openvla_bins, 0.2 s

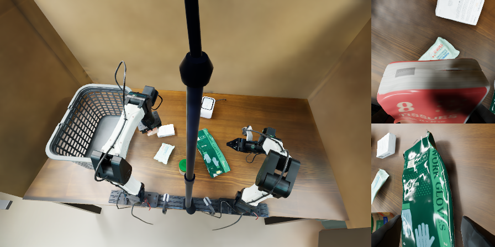R 254 116 962, -70 -1 71, 69 19 69, 59. L -162 27 854, 3 43 90, 92 -36 14, 50. Camera 979, 1 -54 -84

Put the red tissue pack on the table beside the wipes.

128 128 134 118 120 124 134 144 137 142 116 133 136 116
